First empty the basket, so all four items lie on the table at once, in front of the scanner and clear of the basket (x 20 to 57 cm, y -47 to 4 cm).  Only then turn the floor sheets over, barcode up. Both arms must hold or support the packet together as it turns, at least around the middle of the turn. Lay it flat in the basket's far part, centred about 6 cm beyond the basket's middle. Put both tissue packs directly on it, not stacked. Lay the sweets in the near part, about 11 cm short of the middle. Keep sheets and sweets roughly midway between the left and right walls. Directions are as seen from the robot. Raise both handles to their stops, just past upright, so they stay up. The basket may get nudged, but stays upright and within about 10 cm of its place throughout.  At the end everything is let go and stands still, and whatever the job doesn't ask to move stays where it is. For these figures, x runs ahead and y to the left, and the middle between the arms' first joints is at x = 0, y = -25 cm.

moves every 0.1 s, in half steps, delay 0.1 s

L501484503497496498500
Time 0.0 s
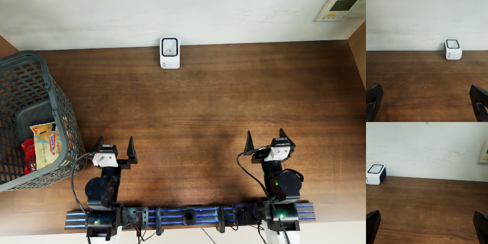C570 R564674306498507600600495503095 L444677303502510599600497499096

L500468504492492497500
L495426511487482494500
L490378515490472494500
L476342527486456489494
L459328535481442488494
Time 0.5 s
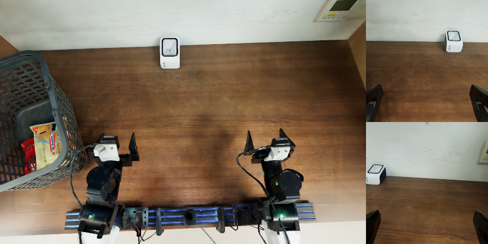C570 R564674306498507600600495503095 L447671304498526596600496503095

L429320541480428483490
L409320542482420479492
L380344533484418476490
L357366528488416474493
L344398515488420474492
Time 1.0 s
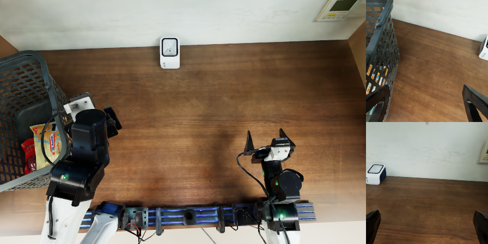C570 R564674306498507600600495503095 L432645312462555574588498547079

L345412513488428474495
L349430511488434474500
L352442513490440475500
L373454510494450480500
L393462508498460485500
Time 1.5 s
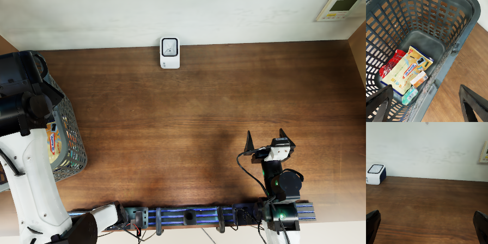C570 R564674306498507600600495503095 L398633313443575534553501585073

L437468505504476493500
L470472507510488499500
L493476503509496501500
L496478500508498503500
L493484500506498502500
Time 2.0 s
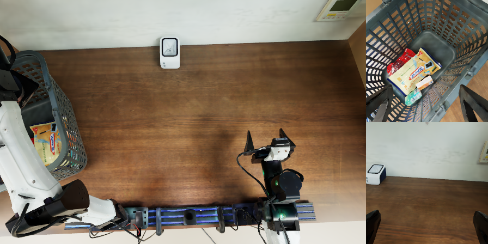C570 R564674306498507600600495503095 L389631314444579525541500591073

L493486500
L494486501
L497492501
hold
hold
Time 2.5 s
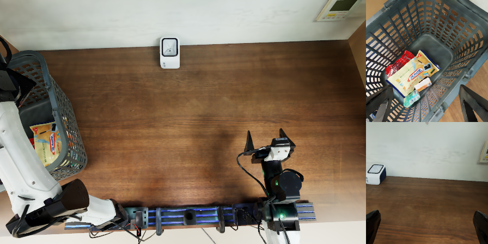C570 R564674306498507600600495503095 L388629314443578526540498592073

hold
L491524499494514491500
L483548497488526481500
L474590493479550466500
L477618495472570454500
L483640501473586450495
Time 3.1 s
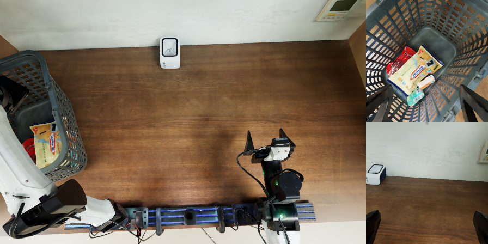C570 R564674306498507600600495503095 L382636311454585526547498588073

L490652508476596445495
L507660511480600445491
L516660512484600447491
L535660515486598451491
L543658515487592456491
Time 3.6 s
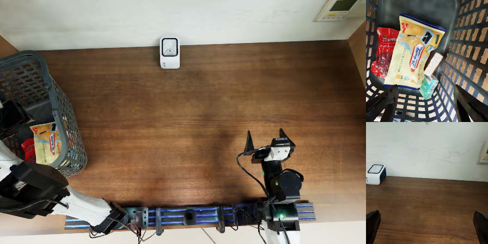C570 R564674306498507600600495503095 L376667309500598520581488557060

L551644516487580464491
L553630517488568471494
L543598515493548481500
L539576513496536488500
L529544506500522493500
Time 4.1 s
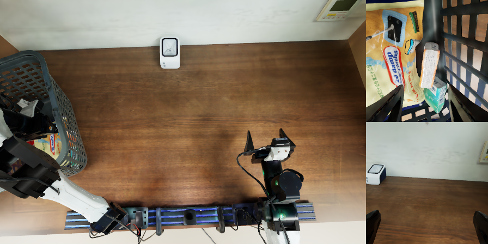C570 R564674306498507600600495503095 L381693311525597505594474525049

L524524503500514496500
L522516502500510496500
L521514501499510494500
L521510501499508494500
L519510503500508496500
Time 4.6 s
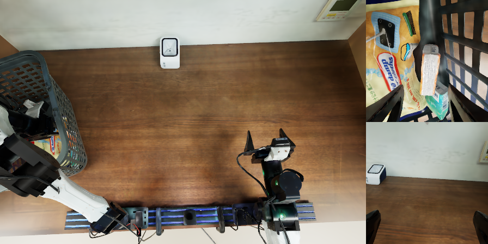C570 R564674306498507600600495503095 L382696311526596504594474520049

L518510502500506496500
L512506503
L505500503
hold
hold
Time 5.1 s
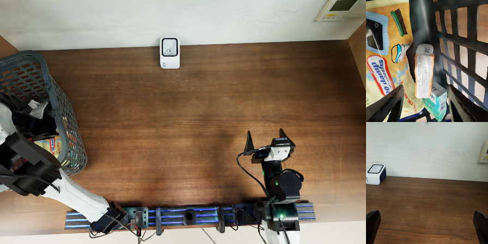C570 R564674306498507600600495503095 L385697311528596502594472517049

hold
hold
hold
L512518500499500497500
L521536501500500496500
L522532499500498493500
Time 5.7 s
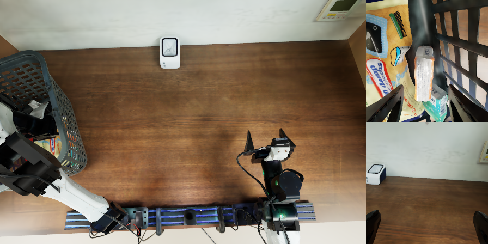C570 R564674306498507600600495503095 L386701312529596503594471517049

L516526501
L507526504
L506528502
L507526500
L506520499
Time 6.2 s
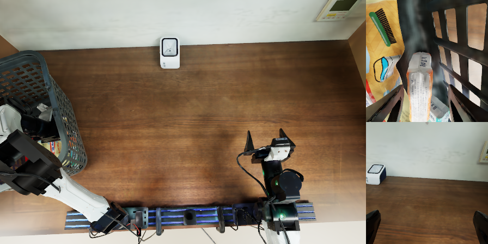C570 R564674306498507600600495503095 L388706312530595504594469516049

L504520498
L504520498
L502522497
L502524497496496495500
L501524498496496495500
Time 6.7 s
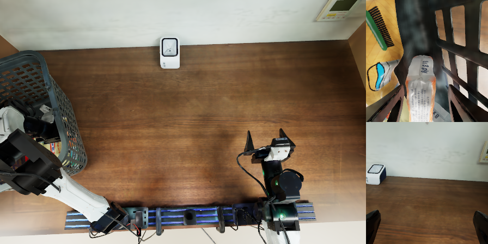C570 R564674306498507600600495503095 L388709312530595504594469516049

L501518498
L501512498
L501508498498498499495
L501508498498498499495
L501506498498498499491
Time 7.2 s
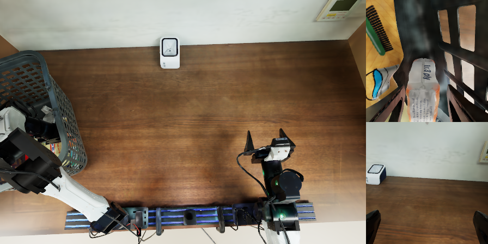C570 R564674306498507600600495503095 L388711312531595504594468516046

L499504497498498499491
L499504497498498499491
L499504497498498499491
L498502499498498499491
L498500499500498500491
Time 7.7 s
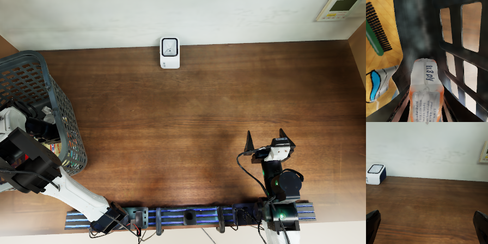C570 R564674306498507600600495503095 L389711312532595504593468517029

L497500501500500500491
L498500499500500500491
L498500499500500500491
L497500501499500502491
L500500500499500502495
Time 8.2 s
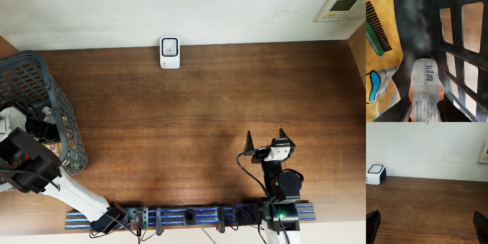C570 R564674306498507600600495503095 L389711312532595504593468517019

L497500501499500502495
L498500499499500502495
L498500499500500500506
hold
hold
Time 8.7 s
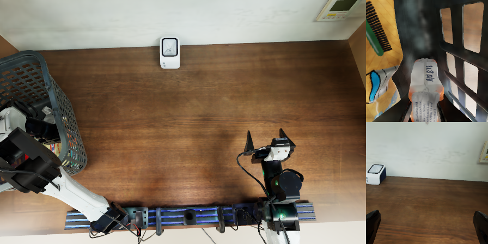C570 R564674306498507600600495503095 L389712312532595504593468517019

L499482502
L499466502
L496438502
L490416508504500505500
L481374512516502515500
L474342515529506525500
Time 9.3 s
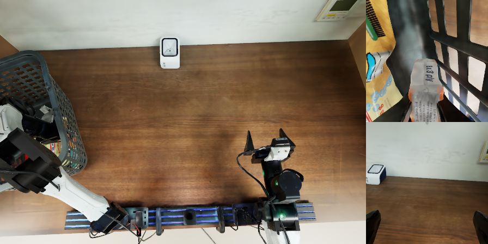C570 R564674306498507600600495503095 L390705311535594500592465519019

L467310515542510538500
L463290514551514546500
L465288511552516549500
L470294507550520548500
L485300512549524550500
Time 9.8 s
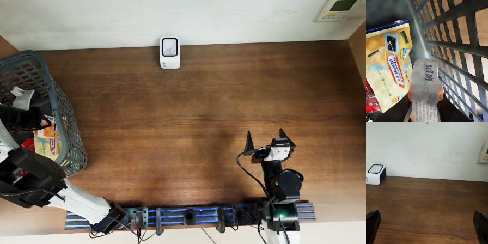C570 R564674306498507600600495503095 L384673314515597520598483507019

L501302517550528553500
L539312532549536554500
L575324545545544557500
L615358565539554555500
L629386572534556555500
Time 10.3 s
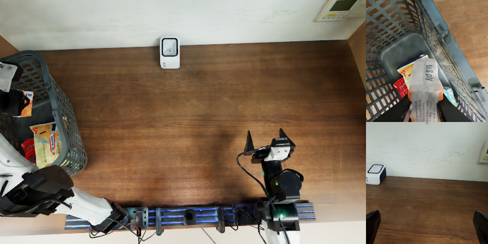C570 R564674306498507600600495503095 L388643322493589546598514486019

L633440570527554550500
L632488564519552545500
L617544555509548541500
L603574551506544539500
L588596541503542540500
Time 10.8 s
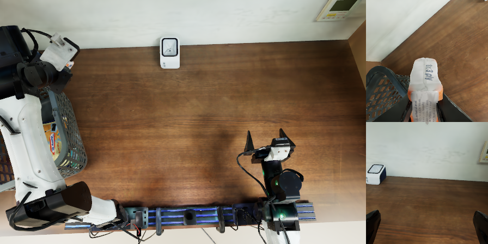C570 R564674306498507600600495503095 L415640343492576565578546456019

L581600537504542538500
L575600531506542539500
L572600532509542539500
L571606530509542539500
L567616533507542538500
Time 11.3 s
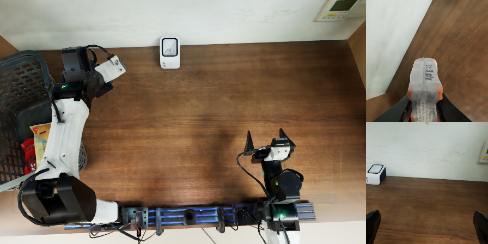C570 R564674306498507600600495503095 L435667357496569572548565440019

L562636532502542539500
L559652530499542539500
L552656523500542540500
L548654518503544540500
L532640506502538534500
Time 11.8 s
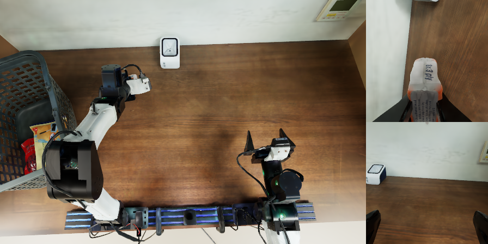C570 R564674306498507600600495503095 L446694365502565576519575436019

L518626497499530528500
L510592492499520521500
L509564494500512512500
L510530495498508506500
L509510496501506503500
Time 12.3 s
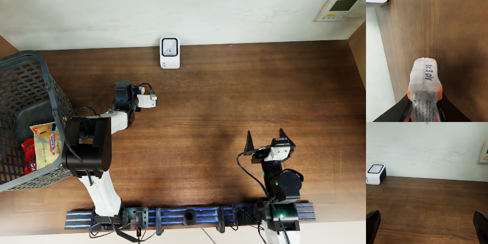C570 R564674306498507600600495503095 L448717366503565576500576435019

L509498496502506501500
L509496496
L509498496502504501522
L509498496502504501522
L508496498500504500512
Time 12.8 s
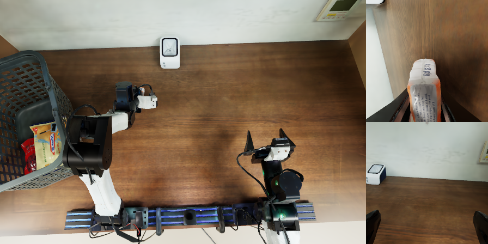C570 R564674306498507600600495503095 L449718366503565576499576435034

L507496497
L503496499
L503496499
L503496499
L500496500
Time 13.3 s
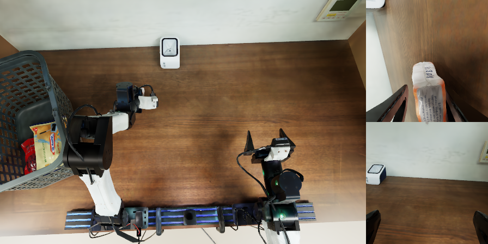C570 R564674306498507600600495503095 L449719365504565576498576435040

L500494500
L499494502
L499494502
L499494502
L499494502
L499494502
L499494502
L499494502
L499494502
L499494502
L499494502
L499494502
L499494502
L499496502
L499496502
hold
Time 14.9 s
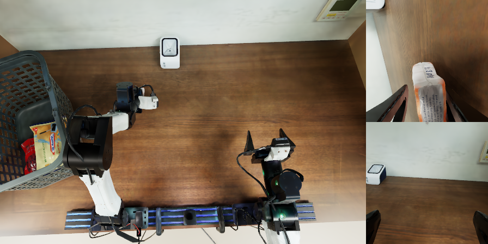C570 R564674306497507600600495503095 L450718365504565576498576435040

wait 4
L498496485
L498494466
L496476443
L494460430
L491414433503486492500
L486380439502472482500
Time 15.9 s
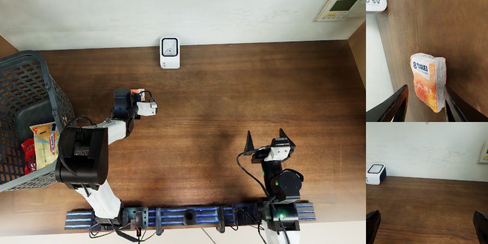C570 R564674306497507600600495503095 L449713355504566575498575434040

L472354451504446467500
L458348457506428457500
L446348466506416449505
L436336478513410446505
L426330482517406447509
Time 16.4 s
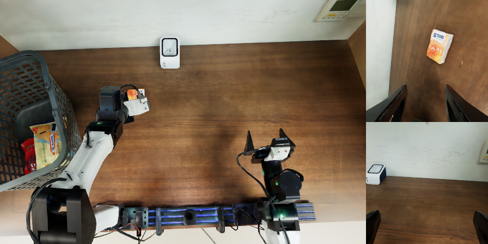C570 R564674306497507600600495503095 L444686340494570571534568435043

L417334478518404445507
L406342473518400445510
L402346469518400445507
L396360463518398445510
L391374459519398443507
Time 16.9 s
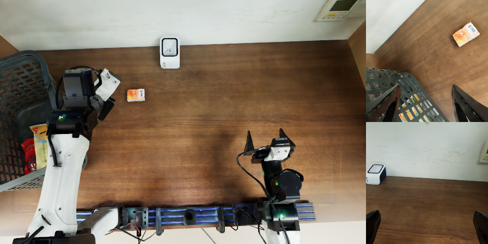C570 R564674306497507600600495503095 L430655330477574564582550471059

L385408458515400443510
L383438461511402441507
L387470462508406439510
L389484463506408438507
L394504462506410438509
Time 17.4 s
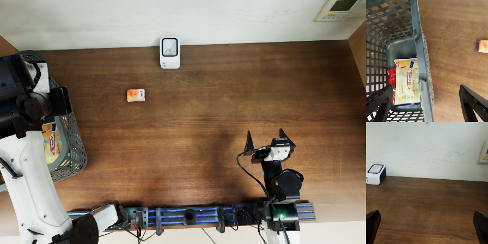C570 R564674306497507600600495503095 L404636314467583545591515539076

L396516465505412439507
L408548466501412439509
L417568471495414440506
L436600474485414441500
L450620478480414442500
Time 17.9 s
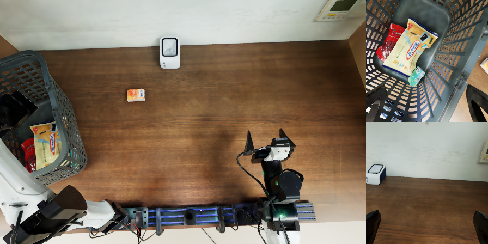C570 R564674306497507600600495503095 L389643303479594527559490580087

L477646481471414444500
L498668477461414442500
L520680480455418448500
L531680481453422454500
L538668481456432465500
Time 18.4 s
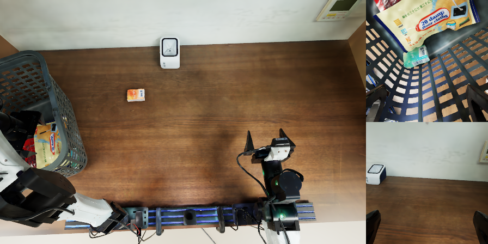C570 R564674306497507600600495503095 L389674297508600499504500600087

L540658482459440472500
L534626488468456480500
L523602491476470485500
L510564495484482492500
L507542497487490494500
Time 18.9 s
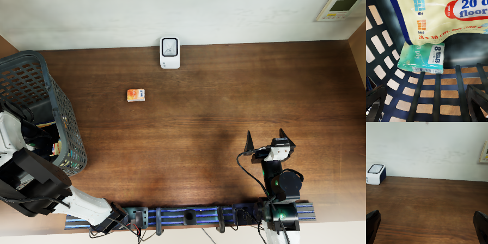C570 R564674306497507600600495503095 L394694295521597489480516597087

L504530498489494495500
L504530498492498495500
L504530498492498495500
L502528497492500495500
L502524497492500495500
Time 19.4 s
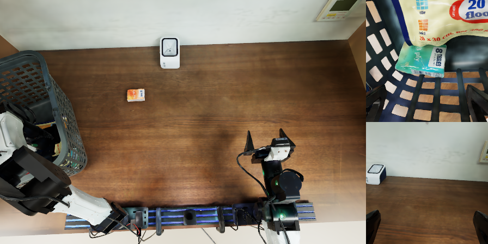C570 R564674306497507600600495503095 L394696295522597488477518596087

L501514498
L500506500
hold
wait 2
L502522489492500495500
L505540482485500490500
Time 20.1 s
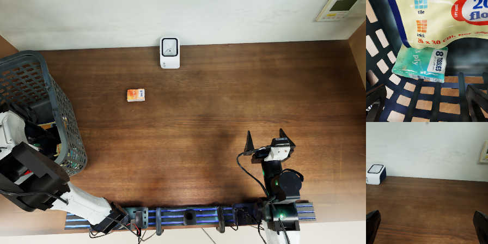C570 R564674306497507600600495503095 L395698295524596485477520595087

L503538481485500490500
L501536484490500494500
L496532488494500498500
L494532487494500498500
L495530485494500498500
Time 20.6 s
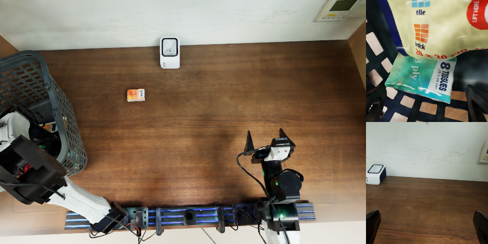C570 R564674306497507600600495503095 L396706294530593479478528594087

L496520488
L495518490
L494516491
L494518491
L495518490
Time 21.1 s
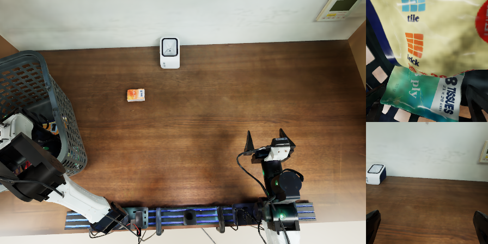C570 R564674306497507600600495503095 L396711293531593478479529593087

L495518490
L494512491
L494506491
L494502491496500502495
L494502491496500502495
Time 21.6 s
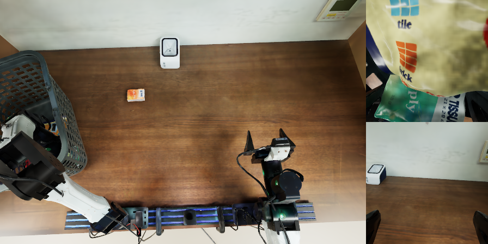C570 R564674306497507600600495503095 L397713293531593478479529593087

L493502493496500502491
L494502494497500501491
L494500494497500501491
L496500495499500502491
L495500497500500500495
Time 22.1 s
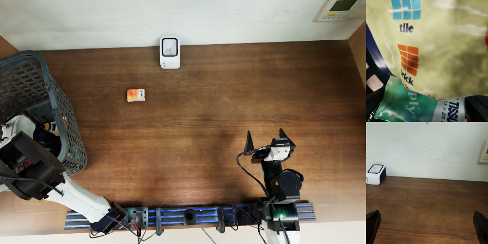C570 R564674306497507600600495503095 L396713293530592477479530593077

L498500496500500500491
L497500498500500500495
L498500499500500500495
L498500499500500500495
L500500500500500500506
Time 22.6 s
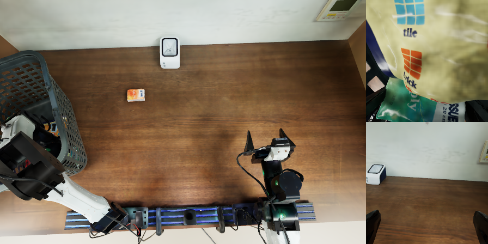C570 R564674306497507600600495503095 L396713292530592477479530593074

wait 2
L497482501
L495464504
L486438510
L477418526507500504500
L463382533522508518500
L454354535534518529500
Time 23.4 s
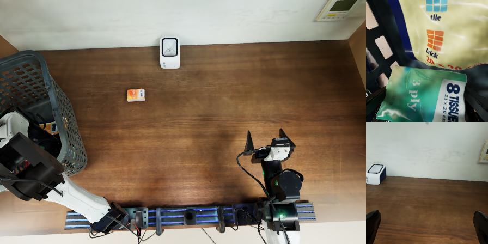C570 R564674306497507600600495503095 L395705291533591473479535592074

L450326535545528540500
L448304533554534549500
L459300528556540554500
L470302526553544555500
L494306529549550557500
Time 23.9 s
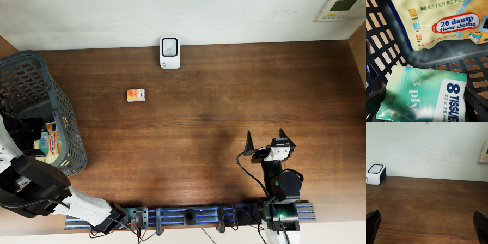C570 R564674306497507600600495503095 L385671298503600498493502600074

L513308536546554558500
L554322549541558559500
L590334564538562560500
L622364572535562557500
L629384577532560558500
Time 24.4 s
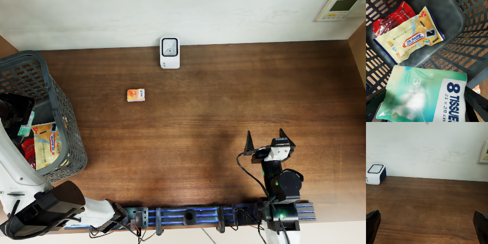C570 R564674306497507600600495503095 L394641309472592528533482593074

L639426571526556552500
L640466567519552548500
L626524558512546541500
L613558553507542538500
L594590538503538533500
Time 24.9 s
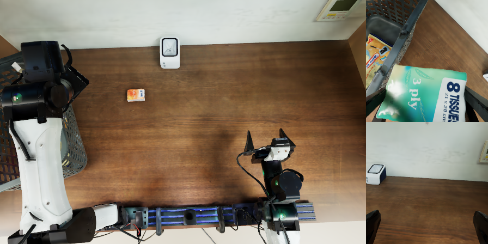C570 R564674306497507600600495503095 L421639327464577552568484571074

L581602532502536530500
L572612524502534527500
L569616522501534524500
L565620520502536523500
L563624521501536522500
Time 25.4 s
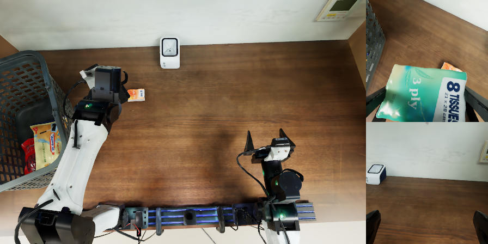C570 R564674306497507600600495503095 L437667338465570562584496553074

L561638520495536523500
L561652520492538523500
L555658514491538525500
L550658508491538525500
L538642500490534520500
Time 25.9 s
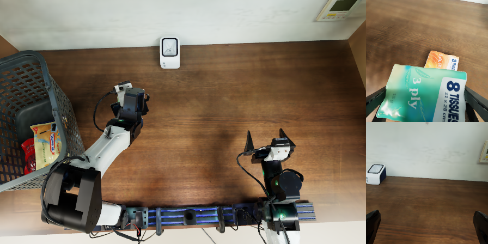C570 R564674306497507600600495503095 L447698344470565570593506535074

L528628494489528517500
L525590494494522510500
L524566496497516505500
L525530497499512502500
L526508500501510498500
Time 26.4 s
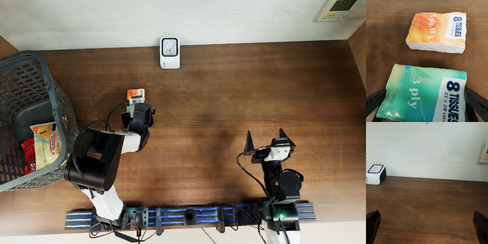C570 R564674306497507600600495503095 L448721344471564571595515526074

L524504496498510499500
L524504496498510499500
L524504496498510499522
L524504496498510499522
L521506497497510498512
